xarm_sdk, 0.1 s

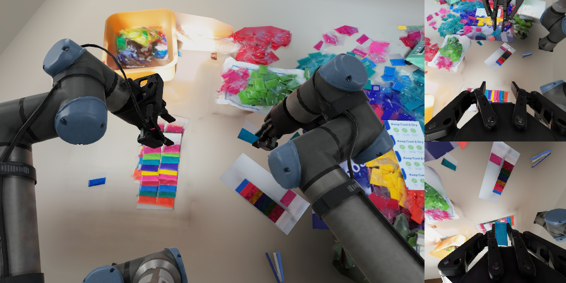R 447 6 329, -3 38 -93, -100 5 6, 29. L 395 235 366, 13 -50 -86, -97 -24 0, 64. Camera 62 44 996, 46 11 -88, 23 -97 0
right.set_servo_cartesian([447.2, 5.6, 328.7, 176.5, 21.9, -94.4])
right.set_gripper_position(282)
left.set_servo_cartesian([395.0, 235.3, 365.8, -179.7, -31.2, -76.1])
left.set_gripper_position(626)

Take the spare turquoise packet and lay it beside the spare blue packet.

right.set_servo_cartesian([443.9, 18.7, 339.4, 177.0, 22.7, -92.4])
right.set_gripper_position(0)
left.set_servo_cartesian([397.1, 225.5, 375.2, -179.7, -30.7, -76.2])
left.set_gripper_position(627)
